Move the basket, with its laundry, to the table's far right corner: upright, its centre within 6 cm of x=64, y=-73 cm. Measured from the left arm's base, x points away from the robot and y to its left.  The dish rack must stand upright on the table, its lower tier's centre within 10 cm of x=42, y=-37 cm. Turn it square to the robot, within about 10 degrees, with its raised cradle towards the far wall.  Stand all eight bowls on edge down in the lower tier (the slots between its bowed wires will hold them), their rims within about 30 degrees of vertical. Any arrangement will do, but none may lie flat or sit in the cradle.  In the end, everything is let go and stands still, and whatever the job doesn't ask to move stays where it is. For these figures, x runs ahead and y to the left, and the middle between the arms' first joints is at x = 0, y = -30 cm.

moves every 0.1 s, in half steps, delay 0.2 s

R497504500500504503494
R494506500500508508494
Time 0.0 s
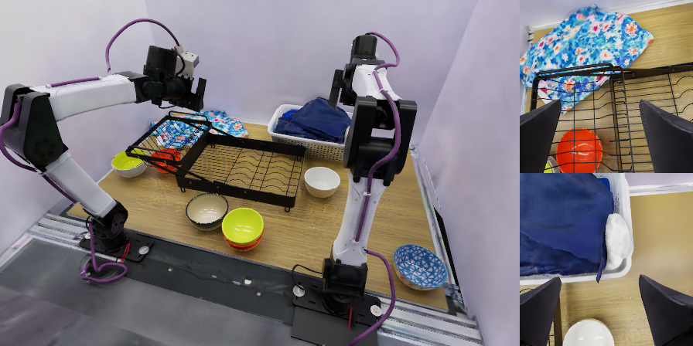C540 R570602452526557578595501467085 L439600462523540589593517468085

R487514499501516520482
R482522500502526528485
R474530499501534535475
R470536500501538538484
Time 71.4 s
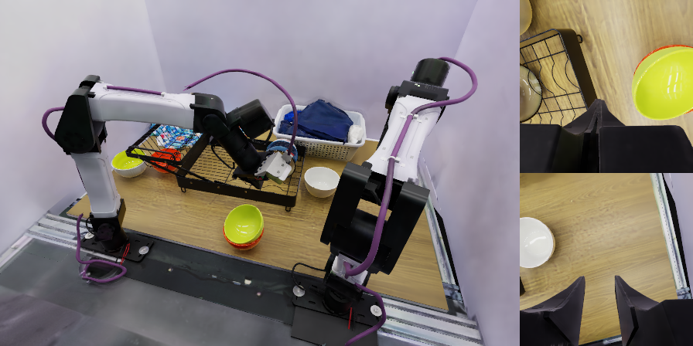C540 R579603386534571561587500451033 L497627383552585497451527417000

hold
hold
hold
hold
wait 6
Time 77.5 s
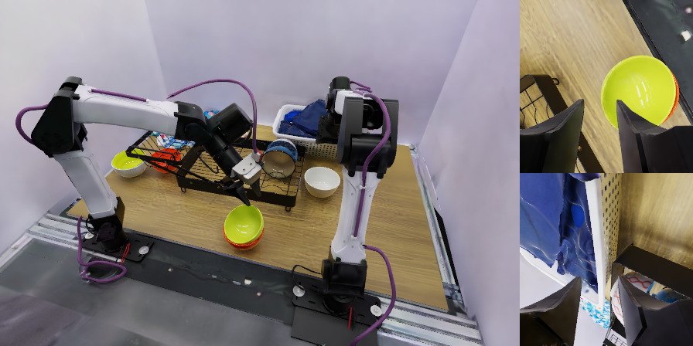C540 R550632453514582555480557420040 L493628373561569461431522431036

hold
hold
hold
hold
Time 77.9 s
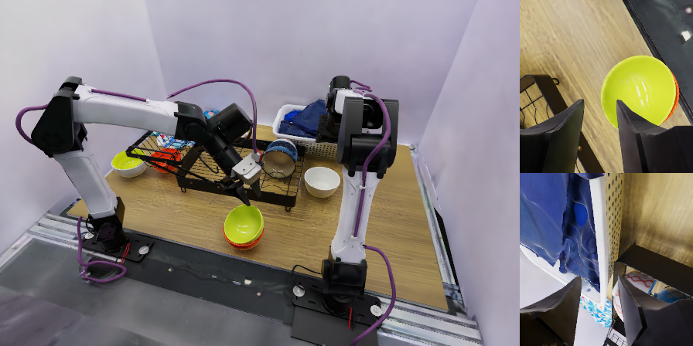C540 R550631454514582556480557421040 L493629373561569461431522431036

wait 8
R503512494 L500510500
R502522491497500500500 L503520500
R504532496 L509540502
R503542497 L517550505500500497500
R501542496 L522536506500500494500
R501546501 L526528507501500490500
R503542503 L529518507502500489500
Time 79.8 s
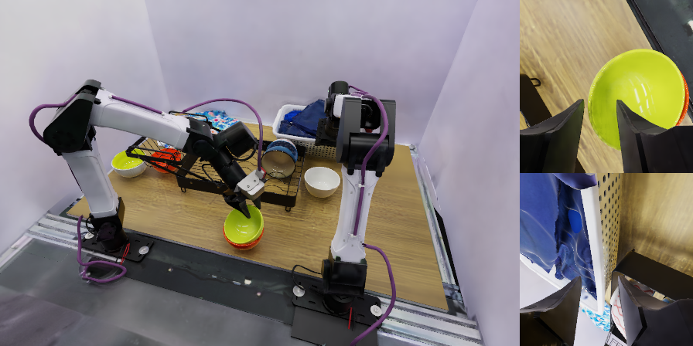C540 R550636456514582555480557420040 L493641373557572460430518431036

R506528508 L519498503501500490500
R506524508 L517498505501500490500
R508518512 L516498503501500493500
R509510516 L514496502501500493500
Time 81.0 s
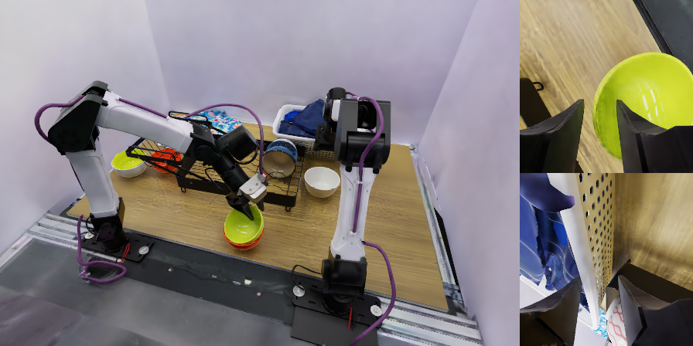C540 R550642458513584553479554419040 L496643374560570461431521431036

R507494507
R507494507
R506494505
R504494504
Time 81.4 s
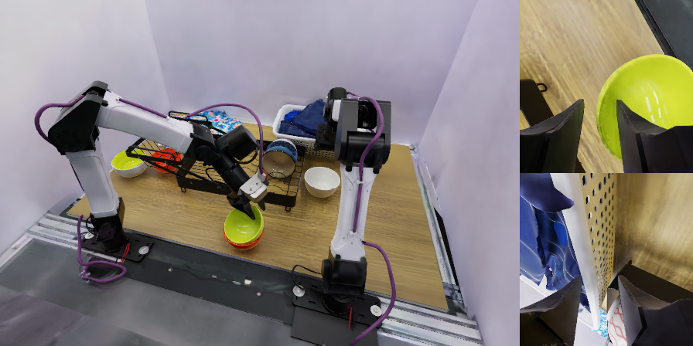C540 R551642458513584553480555419040 L496643374561569461431522431036

R502494504
R500496503
R499496501
hold
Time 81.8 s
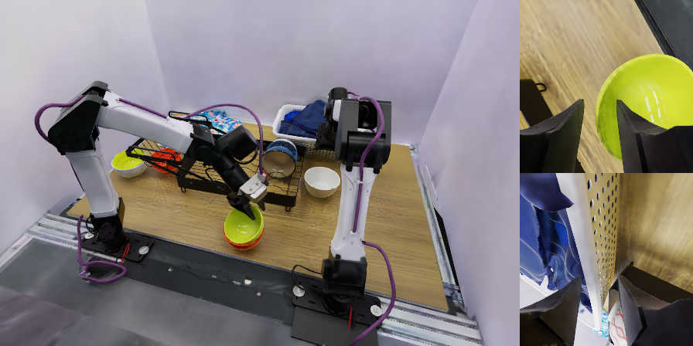C540 R552642459513583554480556419040 L496643374561569461431522431036

hold
hold
R500500500500500500460 L499498499499500501465
R500500500500500500460 L499498499499500501465
R498502496499500501472 L499498499499500501477
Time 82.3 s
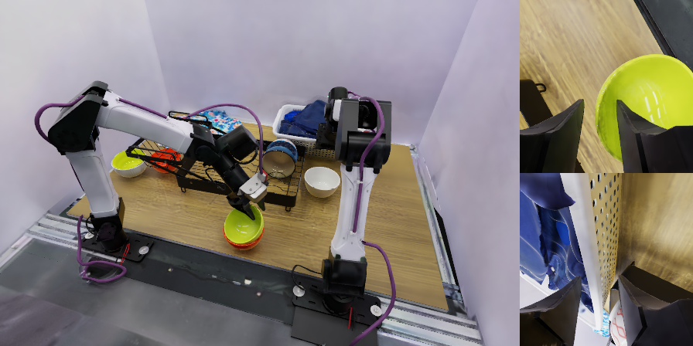C540 R552642459513583555480556420034 L496643374561569461431521431030

R498506493496502502488 L499498499499500501494
R498504493496502502488 L500498500500500500494
R498504493496502502488 L500498500500500500494
R509502490 L500484500
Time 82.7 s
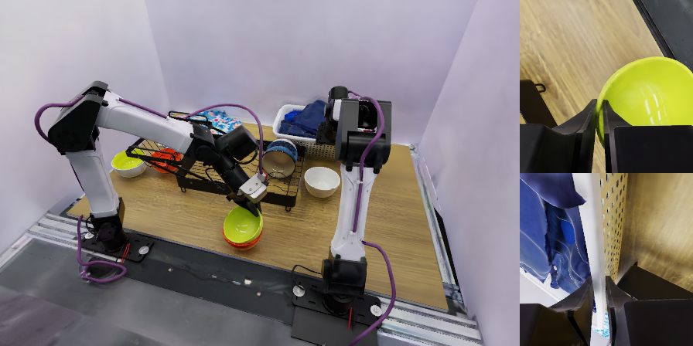C540 R552641460513582556481557420013 L496643373560569460431521431007

R520498483 L500470500
R541496475 L500442500
R561494468 L503410503
R567492464 L507402504
R590492459497506500490 L503396503503500494494
R611490457499510499490 L497402500
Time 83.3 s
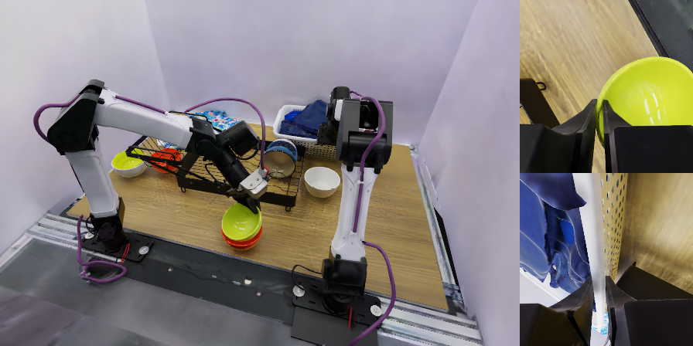C540 R553641459511582556482557420013 L496638373559570460430519431007

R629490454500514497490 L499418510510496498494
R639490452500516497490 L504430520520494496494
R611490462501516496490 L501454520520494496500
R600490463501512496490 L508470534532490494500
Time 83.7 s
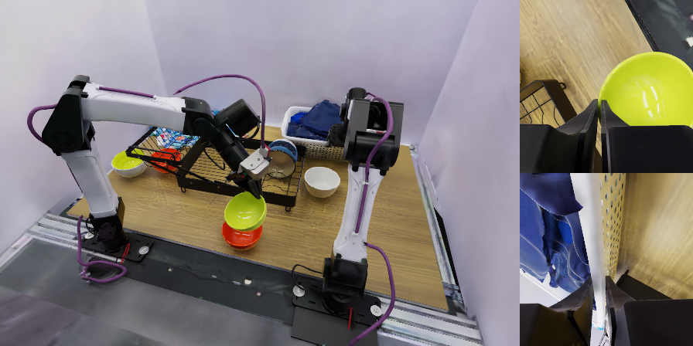C540 R563641455508583555483555418013 L497625374561569461431522431002

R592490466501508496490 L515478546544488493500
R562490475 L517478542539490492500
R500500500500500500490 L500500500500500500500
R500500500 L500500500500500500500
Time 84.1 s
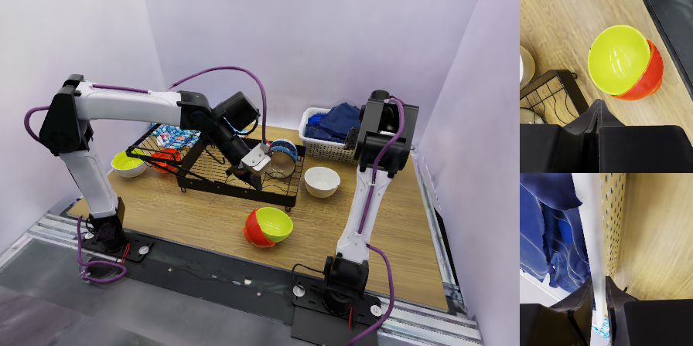C540 R577641451511583554479555419013 L497623377562573470434528430000

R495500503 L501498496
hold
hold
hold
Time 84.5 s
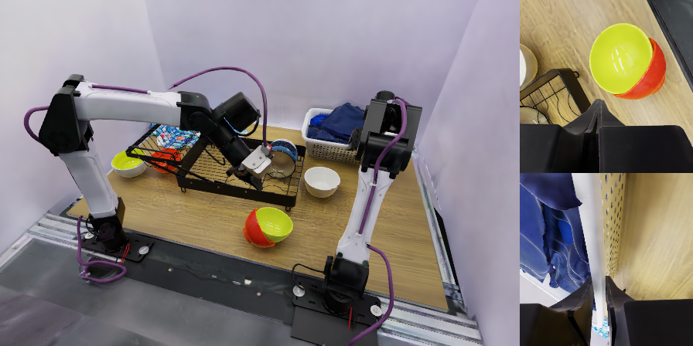C540 R579641450511583554479555419013 L497623377562573471433529431000

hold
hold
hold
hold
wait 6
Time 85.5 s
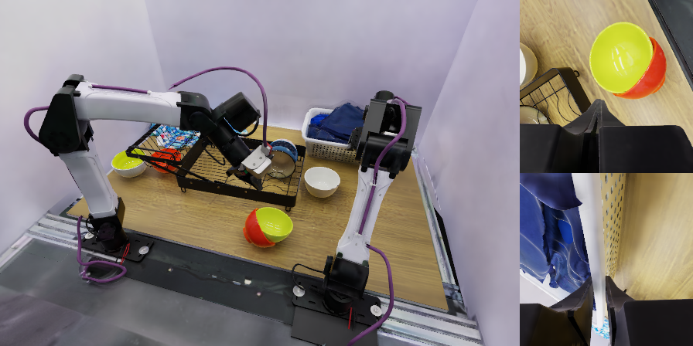C540 R579641450512583554479555419013 L497623377562573471433529431000

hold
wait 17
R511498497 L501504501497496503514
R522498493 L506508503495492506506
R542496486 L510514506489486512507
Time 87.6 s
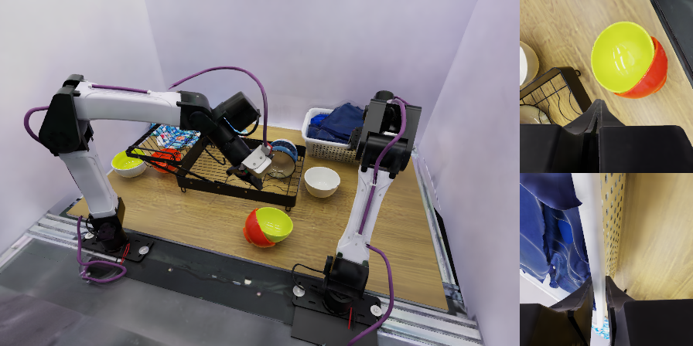C540 R579641450512583554479555419013 L498622377562573472434529431000

R561494480 L512524508484478518500
R581494473 L512532511480474522505
R596494468 L509534511479470524505
R600494466499504499490 L508532512479468524506
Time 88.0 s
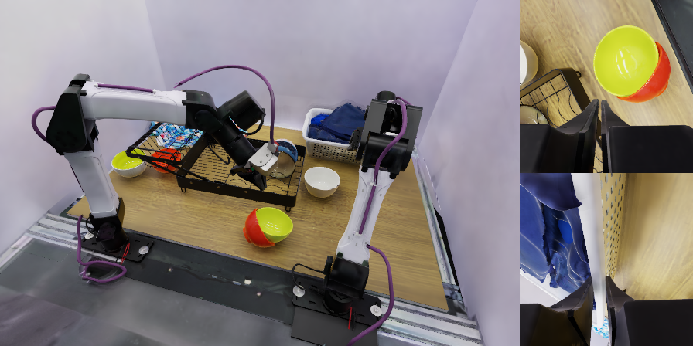C540 R580641450511583554479555419013 L500623378561574472436525427005

R599496467 L507530517476466524500
R592498466 L507530519476466524506
R585500468499502499490 L507532519477466525500
R571502472 L507532517477466525507
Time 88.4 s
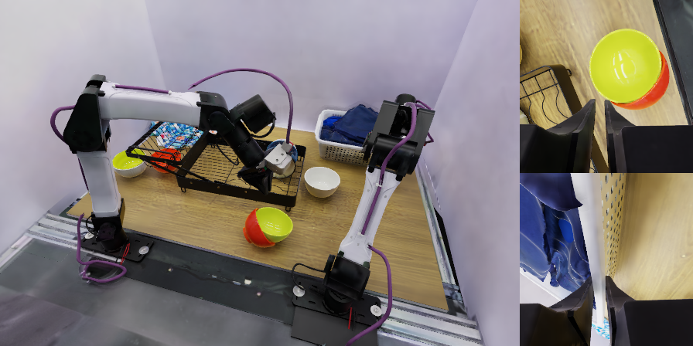C540 R592641446512583554477555420013 L503626379557577472444512418012

R561502477 L505532512477468525500
R546502482 L504532514477466525506
R535502485 L504532517476466527500
R529502486 L504532517476466527506
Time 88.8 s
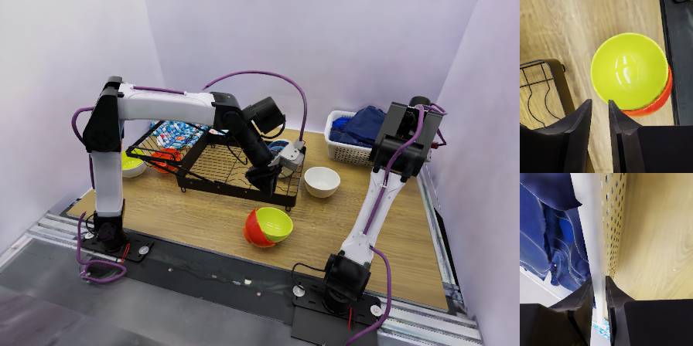C540 R599641443512583555476556421013 L506630380553580472454499411019

R528502487 L505532515476466527500
R528502487 L502532513476466527506
R528502487 L502530510475468526500
R525502487 L502530510475468526506
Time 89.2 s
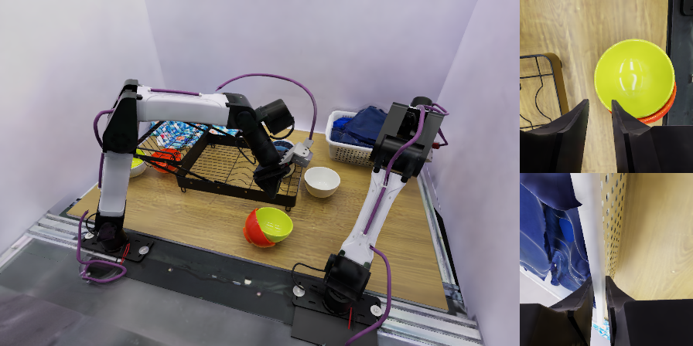C540 R600641443512583555476556421013 L508633383549582472468487406026

R519502490 L500528508476470524500
R511502494 L497524506479476521500
R504502496 L496522502480478520500
L497520500481480518500
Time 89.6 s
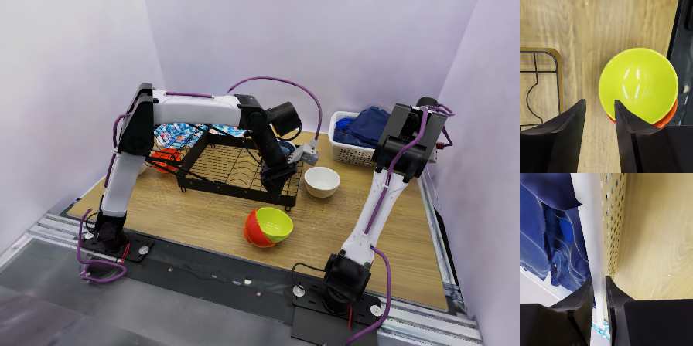C540 R603641442511583555477556420013 L511637385545584471482477404032

L497518500481482515500
L497518500481482515505
L496518502481484515505
L494514500484486512500
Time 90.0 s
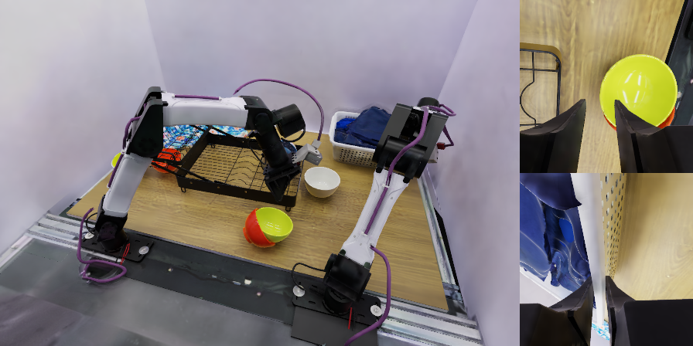C540 R603641442512583554477556420013 L512638386543585471492471405032

L493510499486492509500
L488508495491494508500
L491506495492496506500
L493508496492496506500
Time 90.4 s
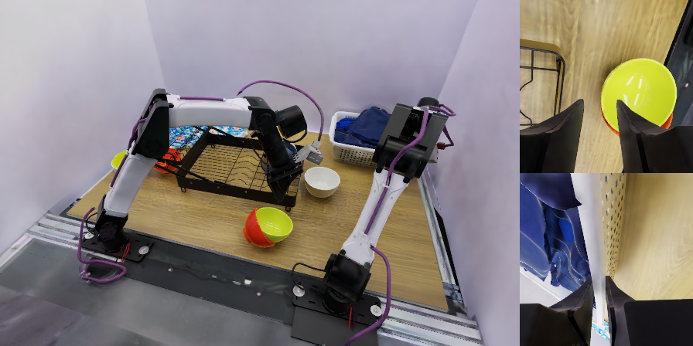C540 R603641442512583554477556420013 L512639386541586470498468405036

L493508496493498505500
L493508496493498505500
L496506499
L496504499
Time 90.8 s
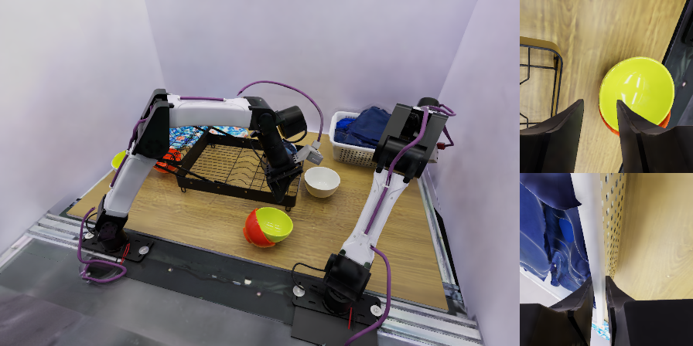C540 R603641442512583554477556420013 L512640386540586468499466406036

L499504499
hold
hold
hold
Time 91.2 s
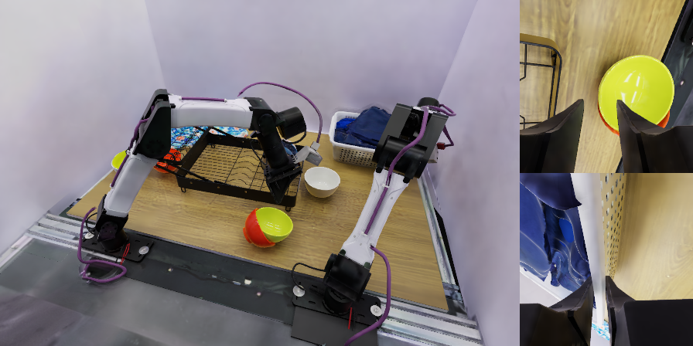C540 R603641442512583554477556420013 L511640386539586467500464407036

R500502500499500499518
R500502500499500499518
R500502500499500499516
R483496507504494504500
R470494513506490508500
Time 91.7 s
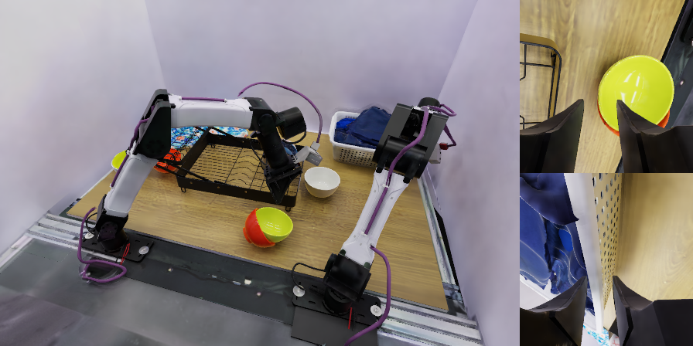C540 R606642440517584551476554419029 L511640386539586467500464407036

R468494515508488509500
R471494512506490508500
R475484501506490508500 L498510496
R477474493505492507500 L494522492
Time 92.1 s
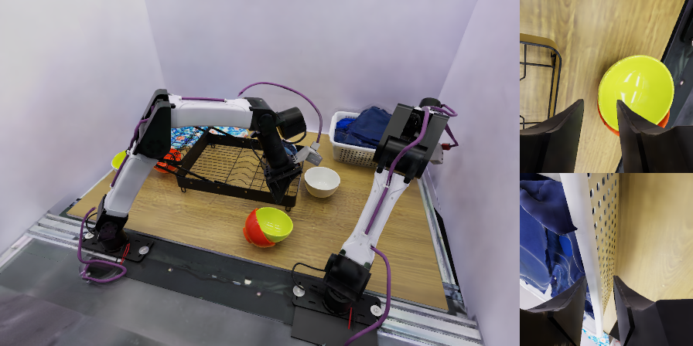C540 R607642440518584551475554419029 L511640386539586467500464407036

R477456477503494503500 L489540485
R476436460501494501500 L483552480501500499500
R466428454503482494500 L487546478503500494500
R461426454505470486500 L496532480505500488500
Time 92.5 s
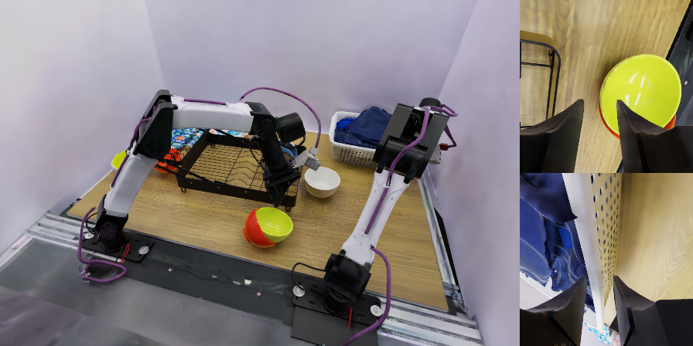C540 R605641440514584553475555420029 L509646385537587466502463407036

R458450460505458480500 L506508484508500483500
R456476466502450477500 L511496488509500481500
R456492474503446476500 L511486497508498483500
R458498481504444474500 L511480502508498485500
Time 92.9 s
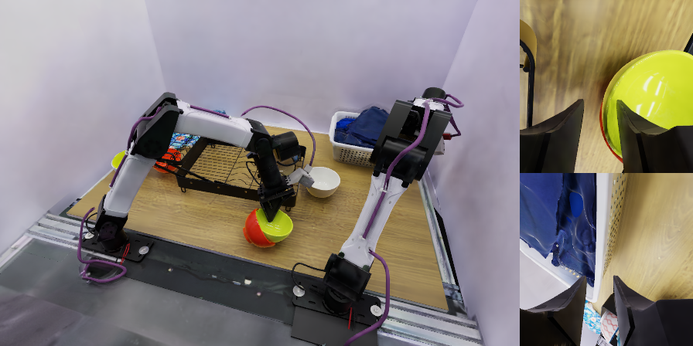C540 R600631435513581557488558420029 L506656381534587464502461408036

R458490487507444471506 L510476504508498488500
R460480491511442470506 L507476504506498490500
R460476494512442468505 L507476504506498490500
R456476495514440469500 L506476503506500490500
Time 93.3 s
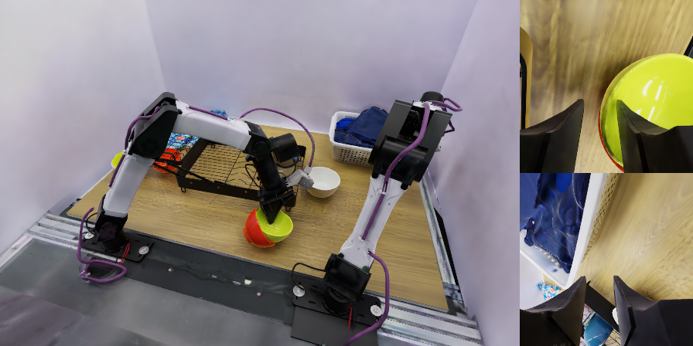C540 R595633431507581558511558419032 L506657381536586465502462408036

R454480497512440468500 L504478504507500493500
R454482494512440468500 L503484503505500494500
R454484494512440468500 L500494500
R454482494514440469500 L496504499
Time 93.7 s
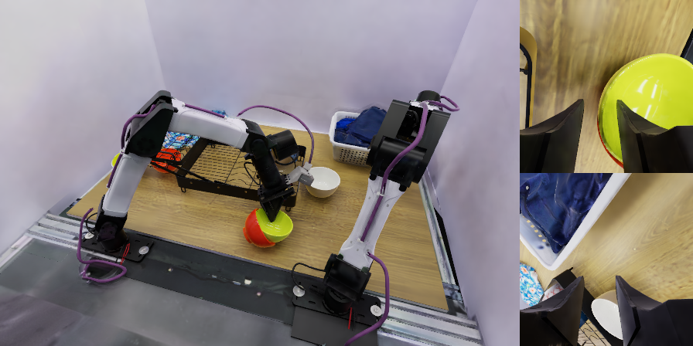C540 R590632430501578562537558427034 L507654381540585467500463407036

R456482495514440469500 L496508499
R456482495514440469500 L496508499
R456484493514440469500 L497506500
R454484491513440471500 L499506499
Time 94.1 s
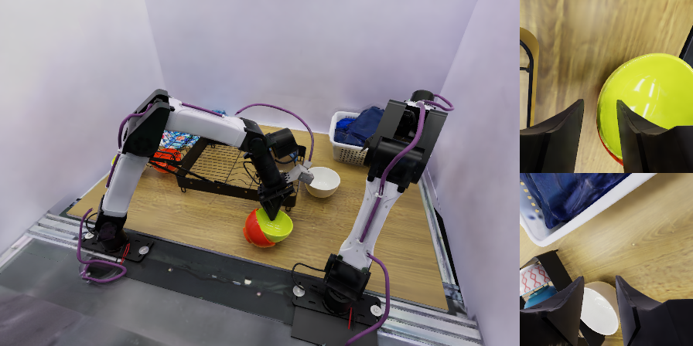C540 R584632429495576564560554441034 L507653381541585468500465406036

R453486490513440471500 L499504499
R451486489511440472500 L499504499
R450490484510440474500 L499504499
R449490482510440474500 L499504499
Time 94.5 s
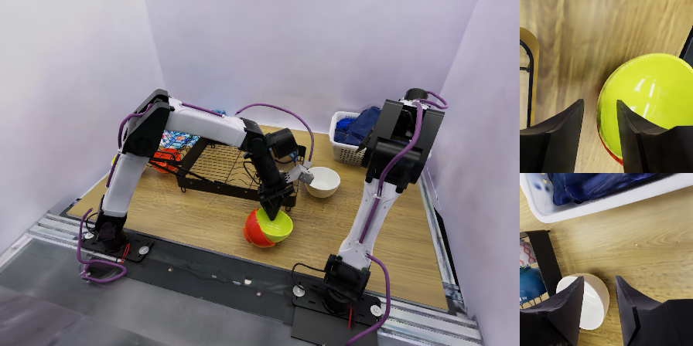C540 R579632429488574566579547461034 L507653381541585468500465406036

R449492482510440474500 L499504499
R448492480507440474500 L499504499
R448492480507440474500 L499504499
R448494480507440474500 L499504499
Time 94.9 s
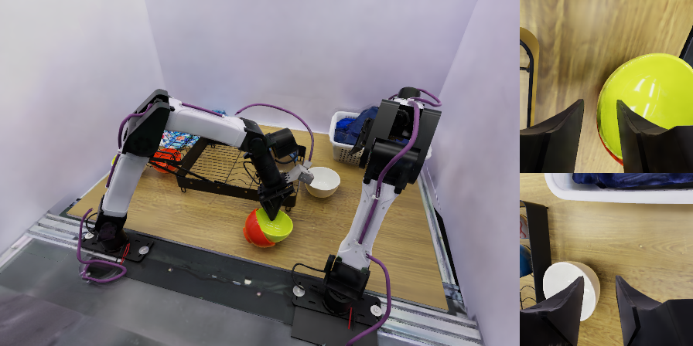C540 R574632428481574564591538484034 L507653381541585468500465406036

R449498479509442475500 L499504499
R451504480510444477500 L499504499
R458512481506458484500 L499504499
R466518484505470491500 L499504499
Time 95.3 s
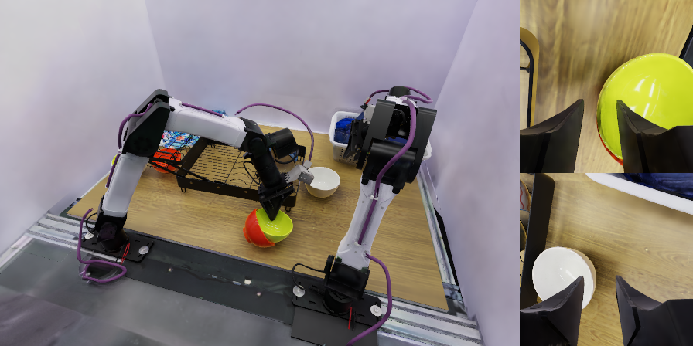C540 R568633426475575561596526508034 L507653381541585468500465406036

R475518489504480496500 L499504499
R480514493505484497500 L499504499
R484502499508486497500
R485500502510488498500
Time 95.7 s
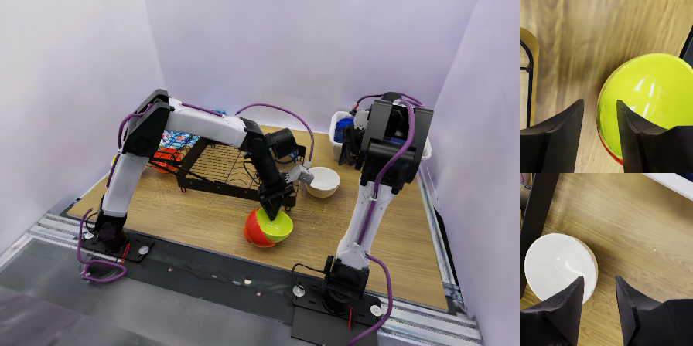C540 R565637423471577557596522519034 L507653381541585468500465406036

R486500504508490500500
R485504502508492500500
R486498504507492501500
R486494504507492501500
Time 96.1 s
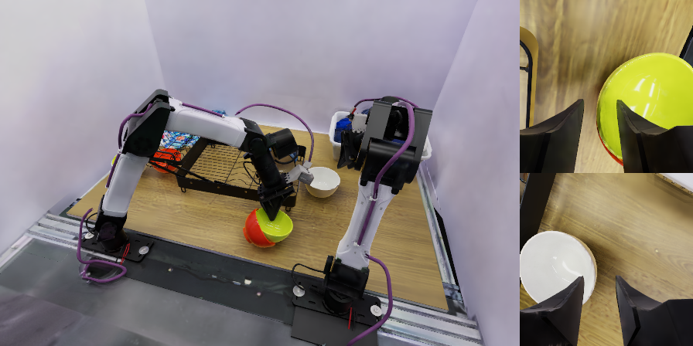C540 R564640423471577556596520521034 L507654381541585468500465406036

R488486505507492501500
R489486503507492501500
R487488502506492500500
R487488502506492500500
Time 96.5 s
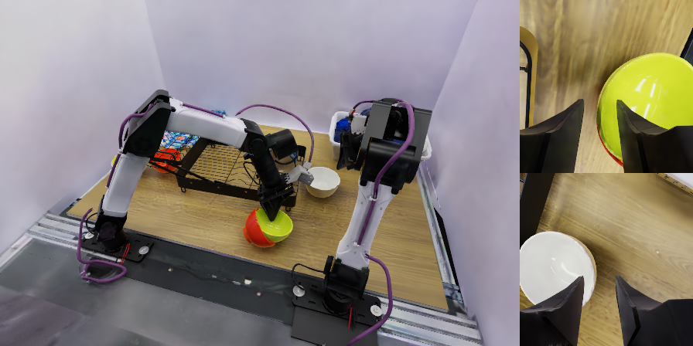C540 R564641423471577557595520522034 L507654381540586468500465406036

R487488502506494500500
R492490500504496501500
R496494499
hold
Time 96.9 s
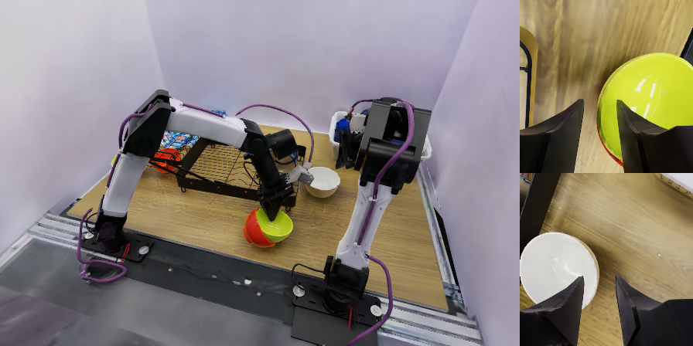C540 R563640424469576557595520525034 L507654381540586468500465406036

R500504497
R501504499
R501504499
R501504499
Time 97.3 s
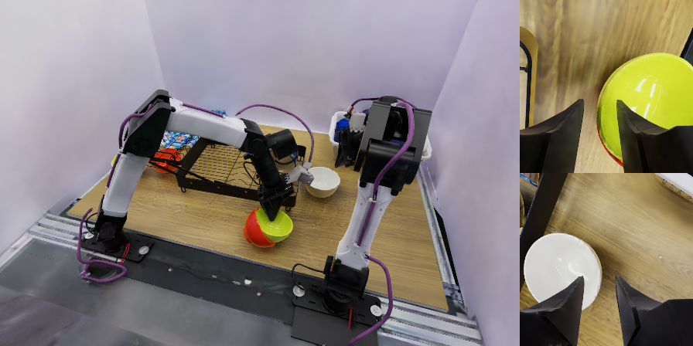C540 R562639424469575558595520526034 L507654381540586468500465406036

R501504499
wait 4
L500498500500500500464
L500498500500500500464
L500498500500500500476
L501498501500500500494
L501498501500500500494
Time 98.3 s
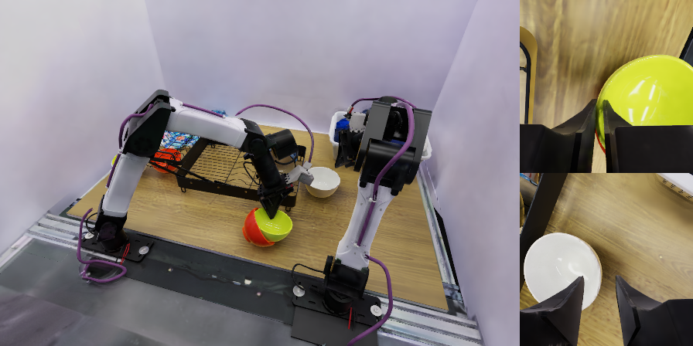C540 R562639424469575558595520526034 L507654381540586468500464407008

L501500501500500500494
L509494502
L516488503
L529478504
L537472504
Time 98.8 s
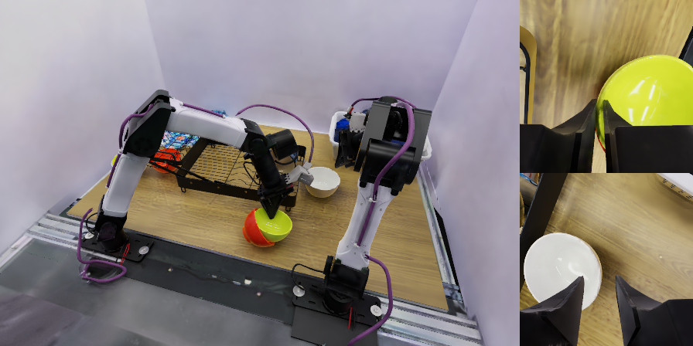C540 R562639424469575558595520526034 L507654381540586467500464407008

L537464504
L528462501
L514466499
L504470498
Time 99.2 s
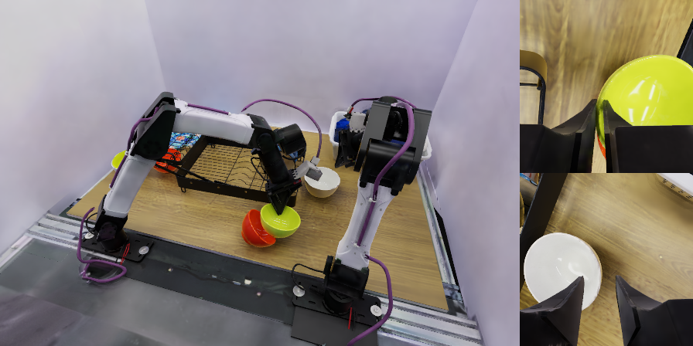C540 R562639424469575558595520526034 L513650382541585468499465406008

L496484496
L494492497
L496498499
hold
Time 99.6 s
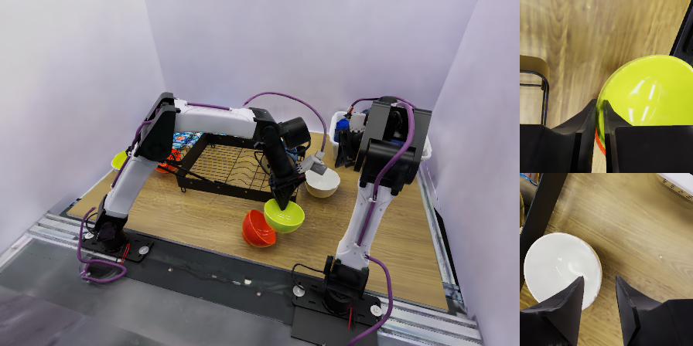C540 R562639424469575558595520526034 L515646382541585467499465406008

hold
L503496500
L503496500
L503496500
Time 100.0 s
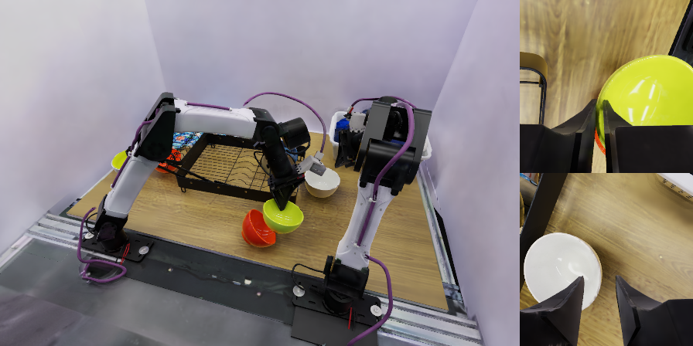C540 R562639424469575558595520526034 L514646382540586467500464407008

L503498503
hold
hold
hold
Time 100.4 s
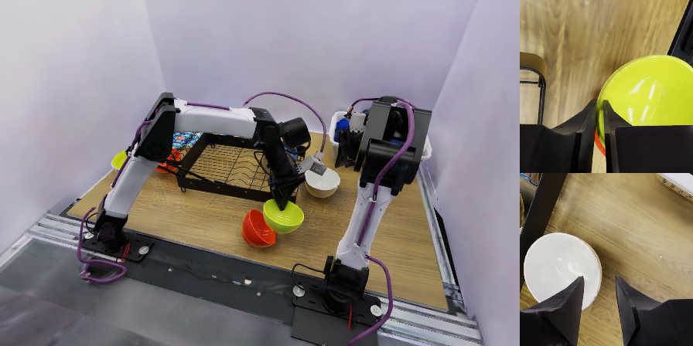C540 R562639424469575558595520526034 L514645382540586467500464407008

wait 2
L500488500
L500474500
L500442500
L496416499
L490412502503502500494
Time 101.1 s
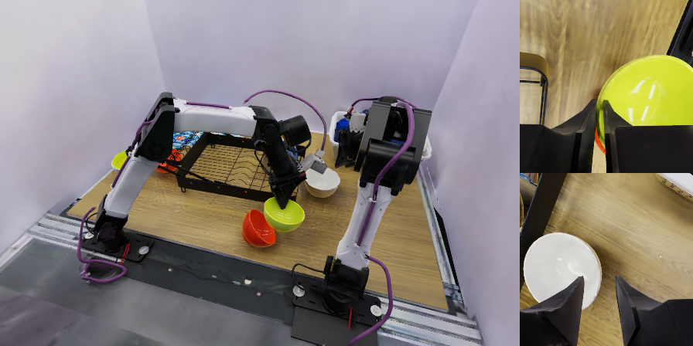C540 R562639424469575558595520526034 L515643382541585468500465406008

L482420505504502501494
L470436522514508499494
L465442539527514494494
L465444554538520488494
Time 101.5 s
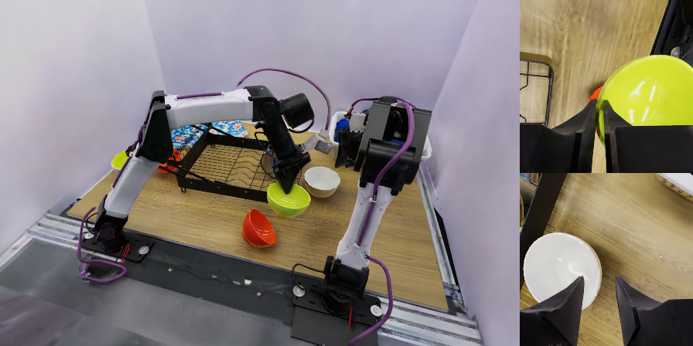C540 R562639424469575558595520526034 L517629383545584470499467406008

L466434566544524480494
L468414578549524472494
L468400584553524467494
L469402585556526467494
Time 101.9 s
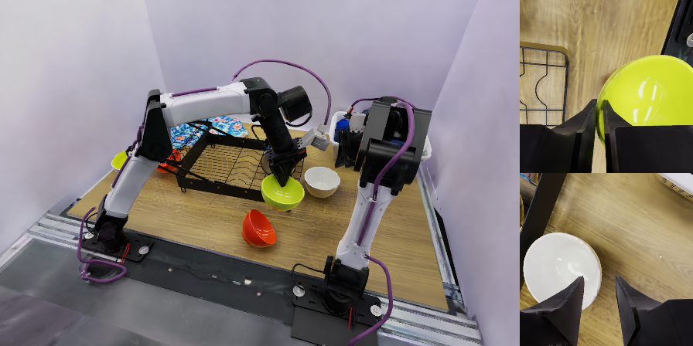C540 R562639424469575558595520526034 L514625388544587477491479403008

L478410588558526468494
L481422590559524473494
L483430594562522475494
L483430597564520477494
